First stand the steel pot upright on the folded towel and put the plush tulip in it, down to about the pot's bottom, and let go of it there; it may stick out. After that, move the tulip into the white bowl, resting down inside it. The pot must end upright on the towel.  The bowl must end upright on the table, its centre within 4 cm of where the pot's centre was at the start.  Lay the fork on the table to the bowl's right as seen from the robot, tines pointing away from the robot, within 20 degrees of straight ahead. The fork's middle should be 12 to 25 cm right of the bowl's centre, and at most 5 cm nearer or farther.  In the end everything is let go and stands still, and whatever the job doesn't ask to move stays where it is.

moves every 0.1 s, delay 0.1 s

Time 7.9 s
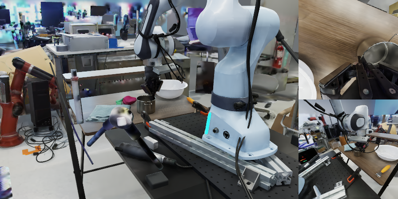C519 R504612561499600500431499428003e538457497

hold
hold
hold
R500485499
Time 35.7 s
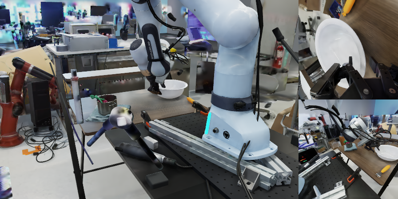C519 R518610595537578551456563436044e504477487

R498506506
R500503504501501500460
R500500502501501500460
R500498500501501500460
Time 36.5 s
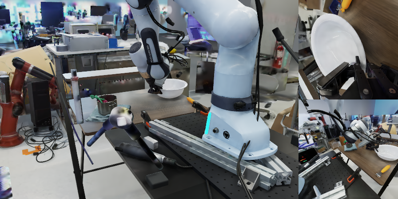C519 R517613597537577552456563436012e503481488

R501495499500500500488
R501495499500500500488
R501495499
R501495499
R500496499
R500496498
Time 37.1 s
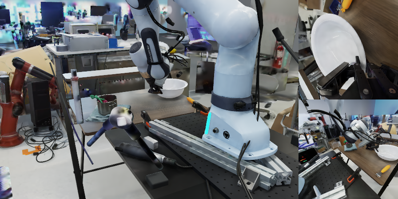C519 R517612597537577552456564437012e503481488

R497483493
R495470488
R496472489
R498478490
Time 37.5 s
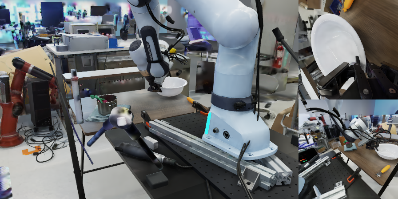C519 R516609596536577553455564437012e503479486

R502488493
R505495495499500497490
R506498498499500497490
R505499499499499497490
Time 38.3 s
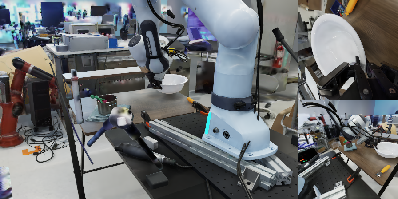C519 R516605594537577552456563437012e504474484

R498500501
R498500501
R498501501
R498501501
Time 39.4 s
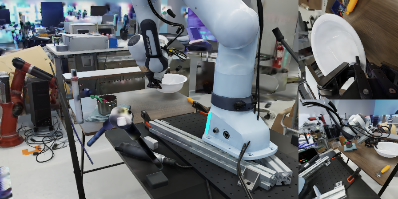C519 R516604594537577552456564436012e504474484

hold
hold
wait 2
R493501487
R487501473
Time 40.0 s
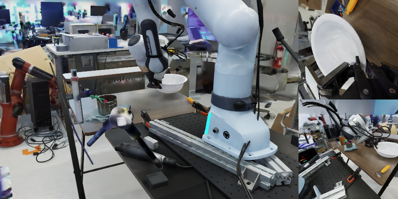C519 R516604594537577552456563436012e504474483

R481500460500500501490
R480500450
R482497446499502501490
R491494458
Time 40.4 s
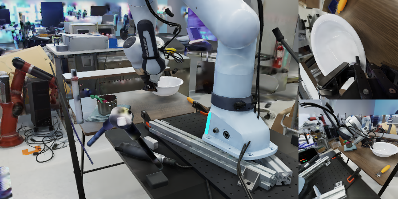C519 R509606586535578552457563435012e502473479

R493492459
R493491458
R491492454500502502490
R494493461
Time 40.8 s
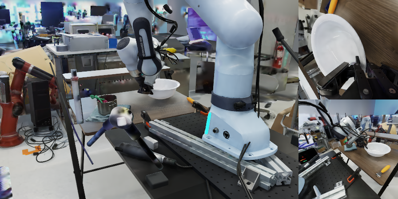C519 R504606575535579551457562434012e500470472

R493493459
R493493458
R490493454500503501490
R494493462
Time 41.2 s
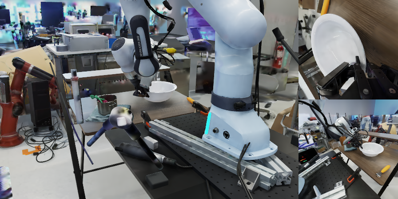C519 R499607564534579551457561434012e499467465

R493493461
R492494459499503501490
R490494454499503502490
R493495461499503502490
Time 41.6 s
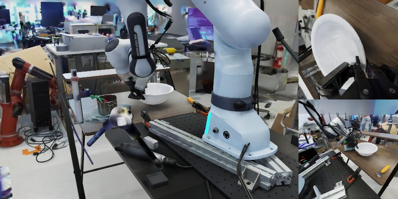C519 R494606554534579551457561433012e500464459

R493501459499503502490
R493507458499504502490
R497507466499504501490
R501511476499504501490
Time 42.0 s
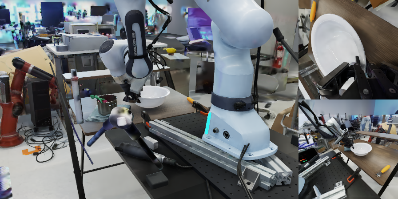C519 R489607543532580550457560432012e500462454

R505513486500504501490
R508513493500504501490
R509513497501504500490
R508511498500504501490
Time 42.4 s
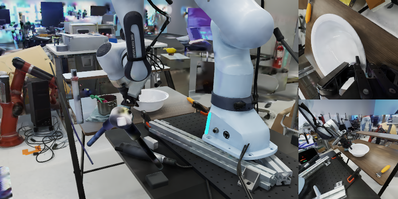C519 R488609539533581549457559432012e500463452

R507508499500504501490
R505506500501504502490
R504505500501503502490
R503505500501503502524
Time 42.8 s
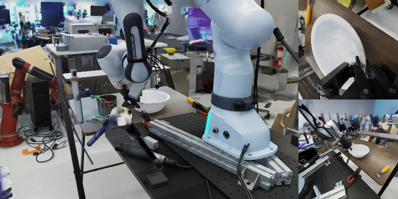C519 R489611539534580549456559432012e499464453

R503504500501502501524
R503503500500502501524
R501502500500501501515
R500502499500500501506
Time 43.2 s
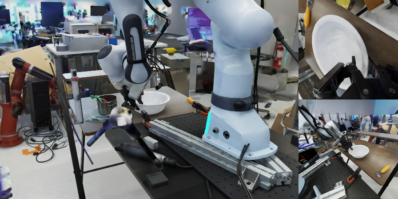C519 R490611539534581548454559434033e498464452

R500502499
R501501498
R501501498
R501500498
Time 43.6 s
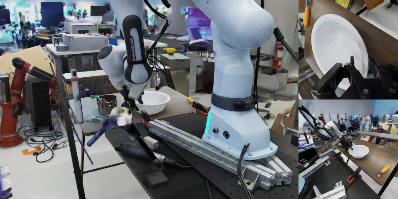C519 R489612539533581549454559434037e498465452

R501500498
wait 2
R497488493
R492476488
R478463481499502501500
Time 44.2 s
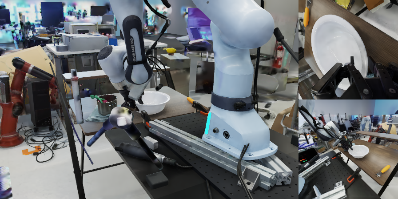C519 R489611539533581549454559434037e499464451

R468453476498504501500
R460455478497506502500
R455462483495506503500
R455470489495506503500
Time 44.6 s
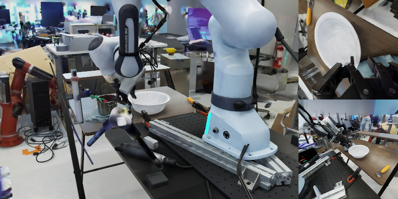C519 R480602533533581548450558436037e504458448

R456475494495506502500
R455478497495507502500
R455479498495507502500
R453479498495507502500
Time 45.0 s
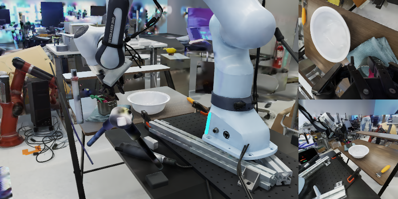C519 R467596530532585543442553438037e507455449

R453478498495507501500
R456480498495506501500
R467485500496504500500
R472489501497503499500
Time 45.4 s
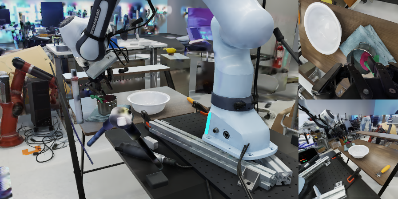C519 R454590528531587537435548441037e506456451

R476492502497503498500
R477494502497503498500
R478494502497503498500
R481495502498502498500
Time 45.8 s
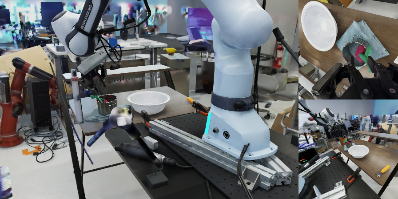C519 R447587527531589535432546443037e505457452

R484496502498501498500
R486496502498501498500
R488497502497501498500
R488496502497501498500
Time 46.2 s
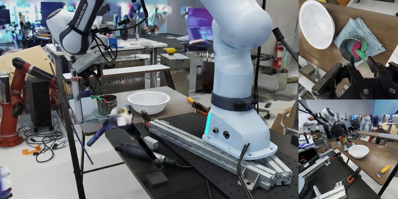C519 R443586527531589534431545444037e504458452

R489496502497501498500
R491497502498501498500
R494498502498500498500
R496499501498500497500
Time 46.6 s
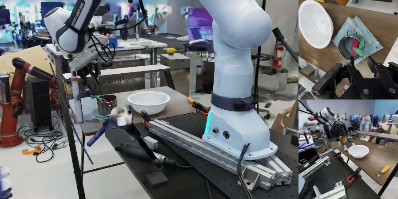C519 R441585527531589533430544445037e503459453

R497500501498500497500
R497499501498500497500
R497499502498500498500
R497499502
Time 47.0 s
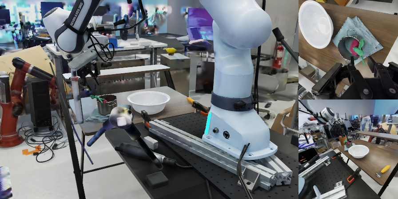C519 R440585527532589532430545445037e503459453

R498500502
hold
hold
hold
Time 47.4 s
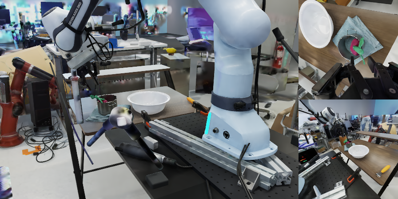C519 R440585528532589531430545444037e502460454

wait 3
R504508502501500499500
R507518505502500499500
R510530508504500498500
R512538511505500498500
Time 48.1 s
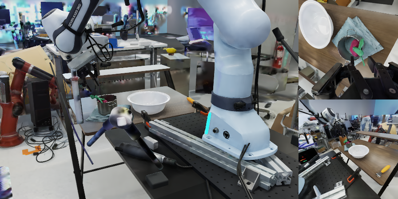C519 R441587528534589531431546444037e501462454

R511537512505500499500
R509531513504499500500
R506520512504499501500
R503511511503500502500
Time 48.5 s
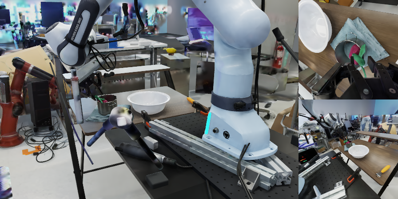C519 R444598530537587532433549444037e497467455

R500504508503500502500
R499500506503500503500
R498499505503499503500
R498499504503499503500
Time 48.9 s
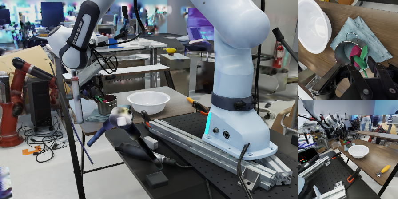C519 R445600531537587532433549445037e496468455

R499499504503500502500
R499499504503500502500
R500499504503500501500
R501500503
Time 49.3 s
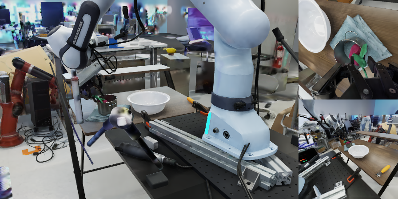C519 R444599531536587534432549445037e496468455

R503500501501499500464
R503500500500500500464
R502499500500500500466
R501498500500500500476
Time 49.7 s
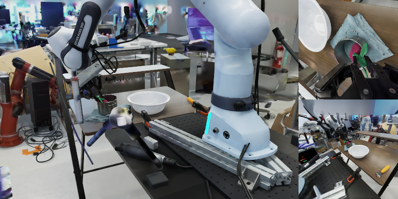C519 R444600532535587535432549446020e496468455

R500498500500500500485
R500498499500500500490
R500499498500500500490
R500499498500500500490
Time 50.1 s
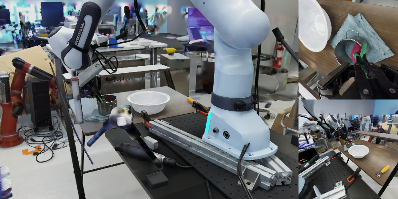C519 R445600532535587535432550446010e497468455

R500499498
R500499498
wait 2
R507492504
R514484511
R514466511
R511450508499500500492
R506437501498499500492
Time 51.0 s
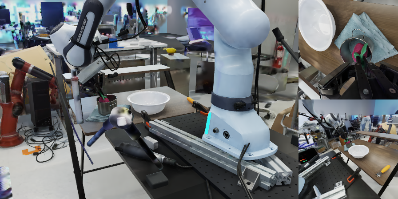C519 R447595535535586536432550447008e499465456

R505430495498499499492
R505447493
R506468493
R507488495498499498492
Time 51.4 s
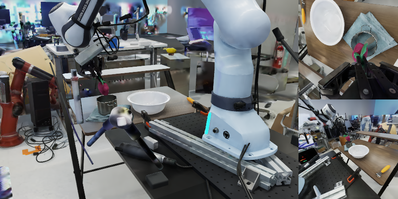C519 R446578535533587536430548447008e506456455

R507498499498499497492
R504501501
R501500502
R498499502
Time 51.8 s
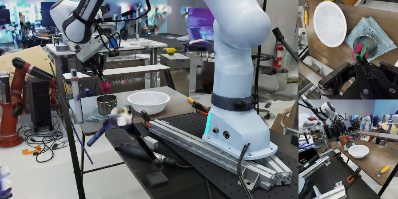C519 R449576534535587535432549446008e509454455

R497499502
R496499502
R496499501
R496500501
R497500501
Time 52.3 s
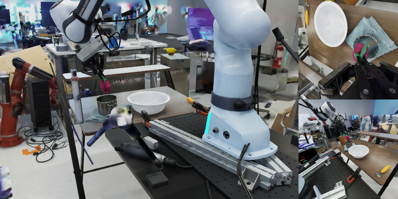C519 R449576534535587535432549445008e509454455

R498501501
R498502501
R499502500
R499502500
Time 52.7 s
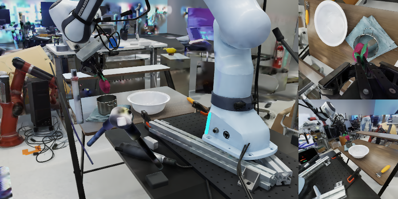C519 R448576534535587535432549445008e508454455

hold
hold
hold
hold
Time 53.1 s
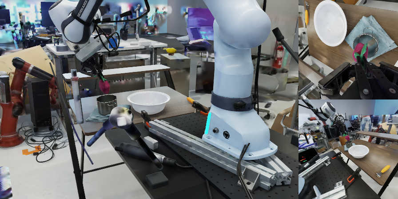C519 R448576534535587535432549446008e508455455

hold
R510499503497500505493
R520498507495501509493
R533497511491501516493
R544495512488502521493
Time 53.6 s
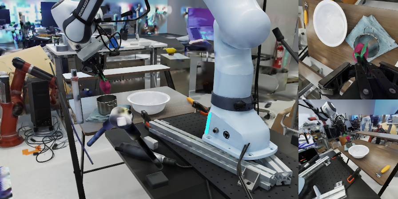C519 R449576536533588533430546445007e509454456

R540493506489501519493
R542491502488501520493
R540492498487501521493
R531494494490501518493
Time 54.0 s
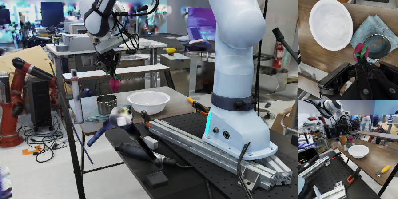C519 R461576543519596522422529444007e519447461

R534496497489501519493
R536498498489501521493
R529499497491501518493
R534500501491501519493
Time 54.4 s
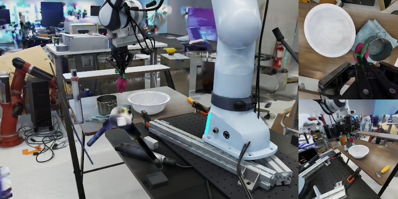C519 R471576546504600509418508444007e529443465

R535500502490501520493
R528500500492501517493
R534501505492502517493
R536503505491502517493
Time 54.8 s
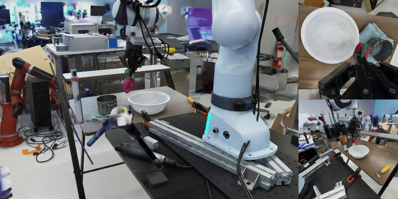C519 R482578549485599497417486446007e536442470

R530503501492501515493
R534506504491502515493
R536509505489502516493
R530510505490502513493
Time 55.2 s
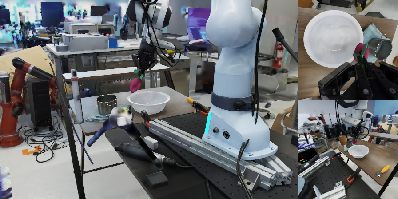C519 R490579551470595489419469450007e539442473

R528521508491502511493
R522531509493501509493
R520541508493501509493
R514535506494501506493
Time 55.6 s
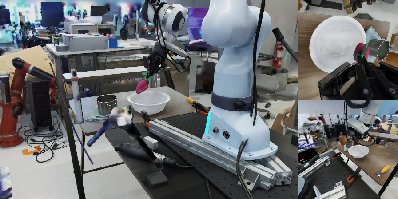C519 R499583553457588481424453455007e541444480

R510540505496501503493
R504543504
R501542502
R501538502
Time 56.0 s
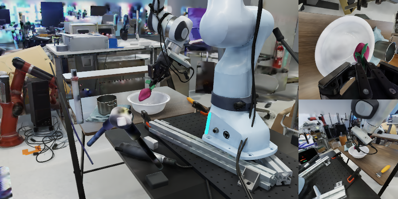C519 R501594554453585477426448457007e538451488

R503533503
R504524504
R505518505
R505511504
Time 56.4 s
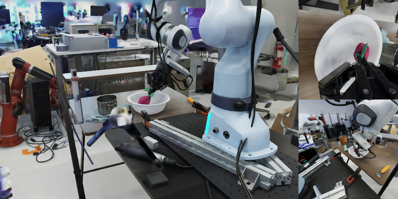C519 R501603554453584475427447457007e535456493

R505507504501502498494
R506505503501502498494
R506504502501502498494
R506504501501502498530
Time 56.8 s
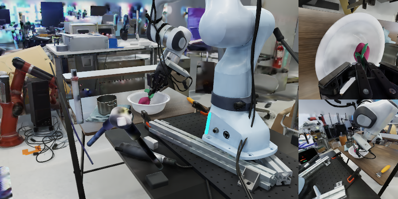C519 R501604554453584475427447457006e534457494

R506504501501502498530
R505504500501502498528
R504503499501501498520
R503502497500501498511
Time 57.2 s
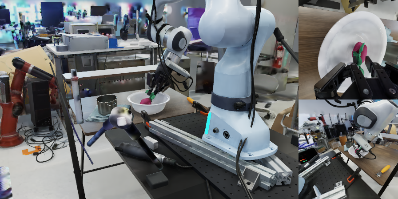C519 R501605555453585477426448457034e535457495

R502501496
R501499497
R501498498
R501498498
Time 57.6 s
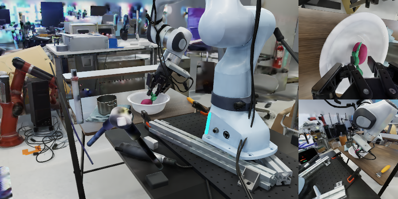C519 R502605555454586477426448458037e535457495

R501498499
R500498499
R500497499
R500497499
R505482501
R509467503
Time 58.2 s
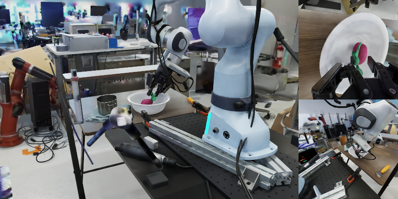C519 R502605555454586477425449458037e535457494

R522465509501501497500
R533468513502502495500
R538476513501503494500
R542489514501503491500
